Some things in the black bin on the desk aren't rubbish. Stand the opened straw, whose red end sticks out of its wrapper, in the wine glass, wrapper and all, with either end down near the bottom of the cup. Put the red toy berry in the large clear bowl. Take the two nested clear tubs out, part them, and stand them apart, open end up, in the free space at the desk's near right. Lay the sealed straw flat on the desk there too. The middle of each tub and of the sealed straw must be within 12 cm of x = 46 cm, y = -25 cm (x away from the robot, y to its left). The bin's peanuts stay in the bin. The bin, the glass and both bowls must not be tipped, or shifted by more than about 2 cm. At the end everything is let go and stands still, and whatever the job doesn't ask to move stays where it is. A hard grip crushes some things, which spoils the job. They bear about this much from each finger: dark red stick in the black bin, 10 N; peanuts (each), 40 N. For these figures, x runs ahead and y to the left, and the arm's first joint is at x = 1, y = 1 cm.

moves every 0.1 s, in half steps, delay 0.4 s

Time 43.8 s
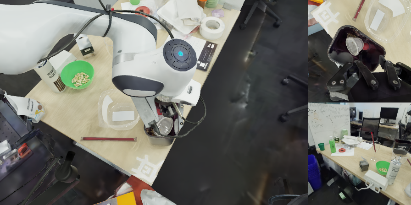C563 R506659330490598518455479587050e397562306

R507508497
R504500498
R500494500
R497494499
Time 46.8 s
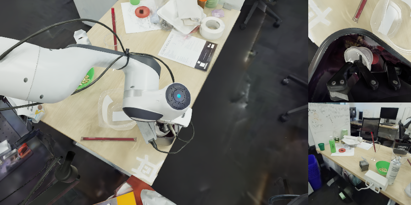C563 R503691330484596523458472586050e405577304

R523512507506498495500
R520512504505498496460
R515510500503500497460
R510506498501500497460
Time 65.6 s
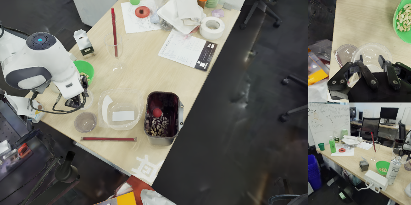C563 R428686350501600501528499596047e362533313

R516554519498508501510
R517554512499506498510
R522552510501506497510
R526550508501506497510
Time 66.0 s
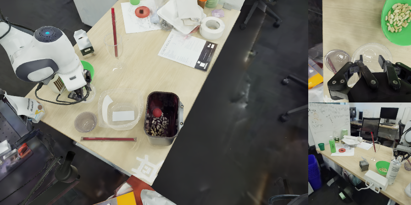C563 R428690357499600500532500595047e366536318

R529544506501506497510
R533538505501504497510
R533532505501504497510
R528524507501504497510
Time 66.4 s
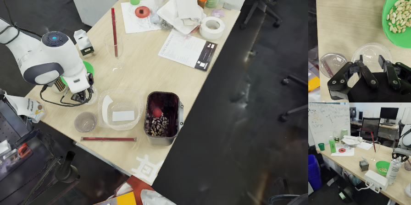C563 R429697357499600500533501595047e371540321

R527522505501504497510
R526520503501502497510
R528522503501502497510
R528524503501502497510
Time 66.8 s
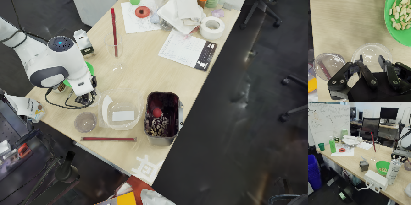C563 R431700357499600499533501594047e374543322

R526520503501502497510
R521518503503502497510
R517514503503502497510
R515510504504502498510
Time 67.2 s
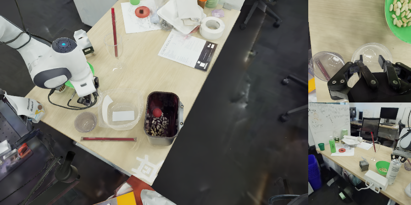C563 R433702357499600499534502594047e375545323

R514508502502500499510
R513508505502500499510
R511508504502500499510
R505506506502500499510
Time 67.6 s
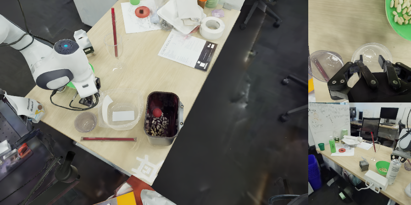C563 R434703357499600499534501594047e377546324

R502504504502498499510
R500502504500498500510
R498502501500498500510
R498502501500498500510
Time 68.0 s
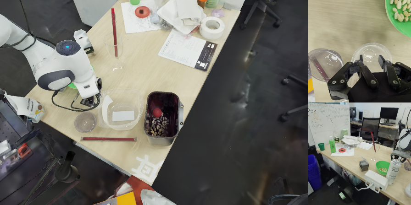C563 R436704357500600500535501594047e377546324

R497502499500500500510
R497502499500500500510
R497502499500500500510
R497502499500500500510
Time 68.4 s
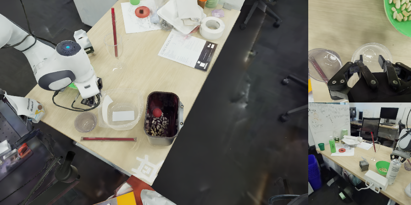C563 R436704358500600500535500594047e378547323

R497502499500500500510
R497502499500500500510
R497502499500500500510
R497502499500500500476
R497502499500500500476
R497502499500500500476
R499502498500500500479
R501496497500502500490
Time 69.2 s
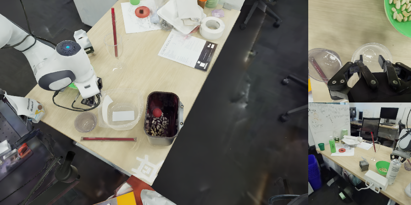C563 R436704358500600500534500594046e378547323

R504490498
R504488500
R504488500
R503488501
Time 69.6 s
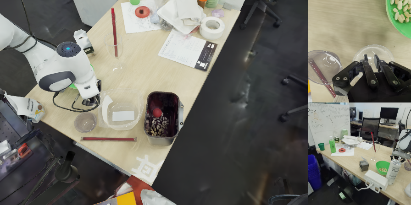C563 R435706357499600500534500594023e379547324

R501488502
R500490500
R497494499
R495498498
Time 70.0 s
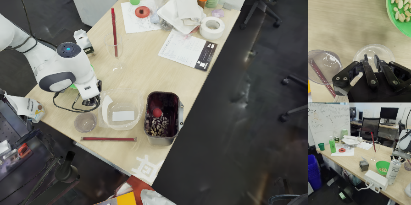C563 R436705358500600500535500594023e379547323

R494500496
R494500496
R494500496
R497500497
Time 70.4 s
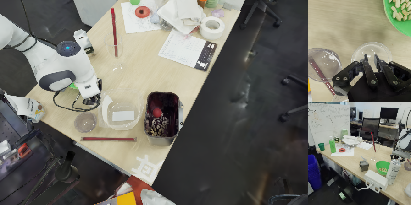C563 R437704358501600501535499594023e378547323

hold
hold
hold
R486478493497500503500
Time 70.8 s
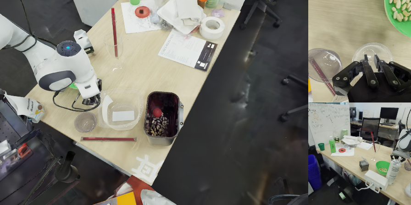C563 R436704358500600500535500594023e378546323

R474456488494500507500
R473412490495498504522
R475376494498498501522
R486348498502494499519
R493336499504492498509
R525348488506488499500
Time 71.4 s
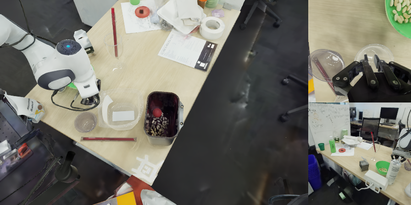C563 R434701356497600498535503594026e374543321

R556366478508484498500
R578406468509484500500
R594440465507486501500
R600464469505486502500
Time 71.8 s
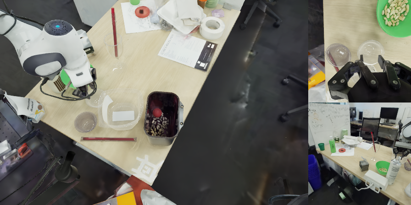C563 R434678356497600498534503594045e364534314

R578486484505488502500
R583494488505488502500
R590496489505488502500
R603494485505488502500
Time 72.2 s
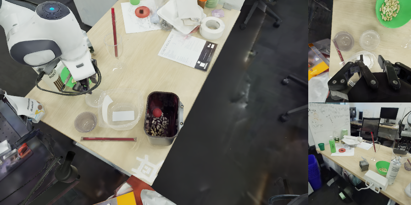C563 R444664350498600501529500596045e358530309

R590500489503490501500
R593500486503490501500
R596500484503488503500
R605496480503488503500
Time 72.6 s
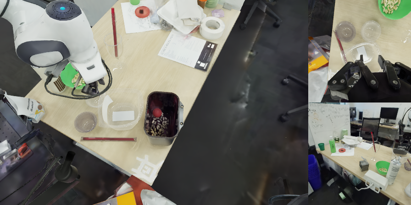C563 R455659345498600503525498597045e361531308

R591500487503490503500
R594504485503490503500
R599506485503488503500
R608504481505488502500
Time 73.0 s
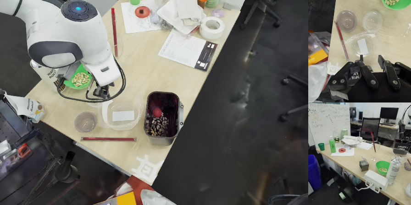C563 R464656342497600503523498597045e366533308

R593510486505488502500
R595518482505488502500
R600526482503488503500
R612530479503488503500
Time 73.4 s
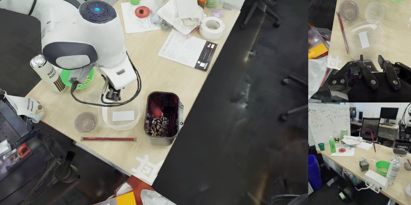C563 R474653338496600504520497598045e371536307

R593532486503488501500
R596542484504488500500
R593550486505488502500
R593552486505488502500
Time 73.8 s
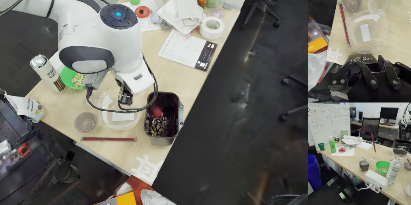C563 R484652334495600505517496598045e378541307

R588552486505490502500
R572546493503490501500
R561542498503492501500
R554540502504492498500
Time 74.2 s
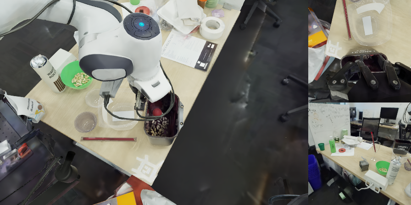C563 R494655330494600506514495599045e386548307

R549538501504492498500
R546536499504492500500
R542536500503492501500
R542536500503492501500
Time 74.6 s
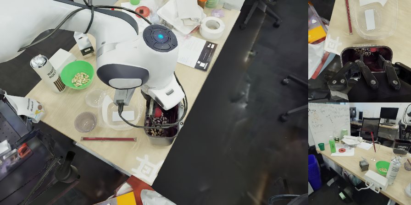C563 R501659327494600506513495599045e392555306

R540536501504492498500
R540538501504492498500
R534534502504492498500
R528530503504494500500
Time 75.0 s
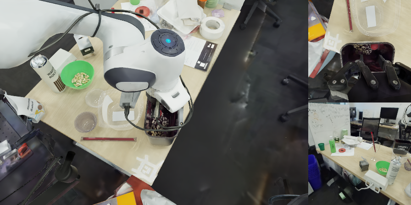C563 R504660326493600506512495599045e394558306

R522528505504494500500
R520526506502494499500
R519526509502494499500
R519526507502494499500
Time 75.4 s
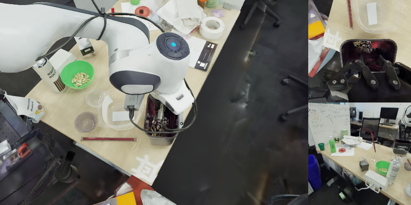C563 R506661326493600506511495599045e396560306

R517524508
R513516505
R510508502
R505500502
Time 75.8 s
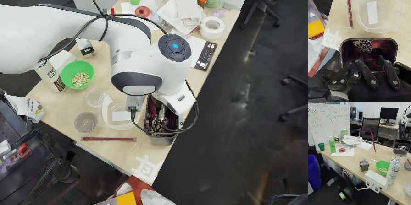C563 R507662326493600507510494599045e397562306

R500494500
R497494499
R495496498
R495498498
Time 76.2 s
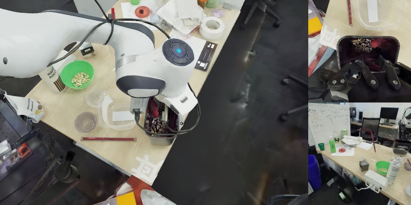C563 R509665327493600507508493599045e399565306

R495498498
R495498498
R495498498
R495498498
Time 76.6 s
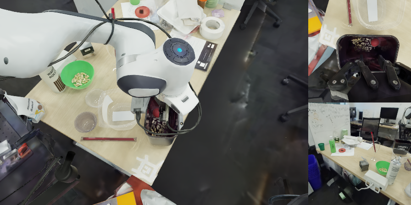C563 R509665327493599508508493599045e399565306

R495498498
R491522509511502499500
R487548519522502496500
R485574525529502495500
R486590526530502493500
R489596529530502493500
R496572524523500494500
R499574527517500494500
R503576530513500494500
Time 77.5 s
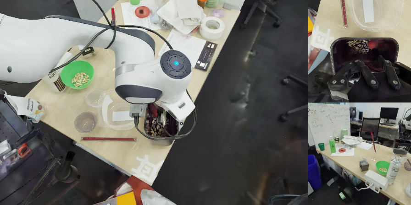C563 R507673330494598518509482598045e399566305

R505572531508502494500
R506578532506502495500
R508580532505500496500
R511572528505500496500
